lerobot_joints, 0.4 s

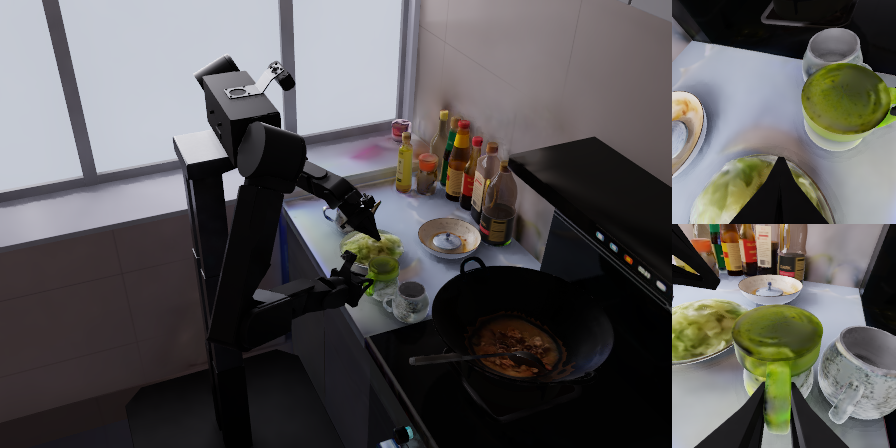R joints 28 29 27 -106 -15 -15 -8, 367 -171 85, 92 31 -25, 32 -95 1, 17. L joints 25 -24 -69 104 20 2 -40, 447 -57 129, 44 -66 -61, -89 -40 -21, 0. Torso joints 12. Base. Camera -255 -1466 1246, 31 76 -56, 92 -38 0
{"right_j1.pos": 28.3, "right_j2.pos": 29.1, "right_j3.pos": 27.5, "right_j4.pos": -106.2, "right_j5.pos": -15.4, "right_j6.pos": -14.8, "right_j7.pos": -8.3, "right_grip.pos": 17, "left_j1.pos": 24.7, "left_j2.pos": -24.0, "left_j3.pos": -68.6, "left_j4.pos": 104.3, "left_j5.pos": 19.6, "left_j6.pos": 1.6, "left_j7.pos": -40.4, "left_grip.pos": 0, "t1.pos": 11.9, "forward.pos": 0.0, "left.pos": 0.0, "turn_left.pos": 0.0}

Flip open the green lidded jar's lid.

{"right_j1.pos": 27.8, "right_j2.pos": 28.5, "right_j3.pos": 27.5, "right_j4.pos": -104.4, "right_j5.pos": -15.7, "right_j6.pos": -14.5, "right_j7.pos": -9.8, "right_grip.pos": 0, "left_j1.pos": 32.7, "left_j2.pos": -16.3, "left_j3.pos": -70.6, "left_j4.pos": 93.6, "left_j5.pos": 25.2, "left_j6.pos": -7.7, "left_j7.pos": -39.7, "left_grip.pos": 0, "t1.pos": 11.9, "forward.pos": 0.0, "left.pos": 0.0, "turn_left.pos": 0.0}
